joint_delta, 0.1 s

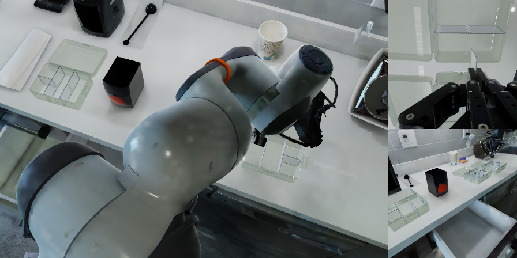R joints -32 0 -4 -129 11 125 -120, 422 -277 121, 4 15 -99, -97 23 -1, 1. Camera -1 -151 962, 45 4 -89, 9 -100 0

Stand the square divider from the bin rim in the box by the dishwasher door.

R500503500502495502504499
